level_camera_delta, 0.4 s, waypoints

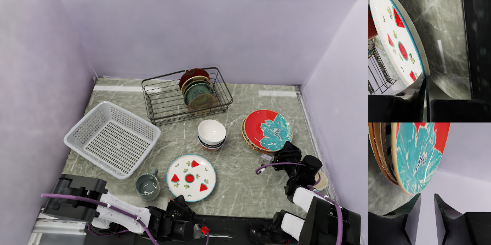R 418 808 419, -12 34 93, -7 -94 34, 22. L -14 875 222, 49 63 60, -27 77 -58, 4. Camera 903, -1 83 55, 100 1 0

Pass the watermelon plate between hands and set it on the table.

R498526488489503506501 L494503502502499503496
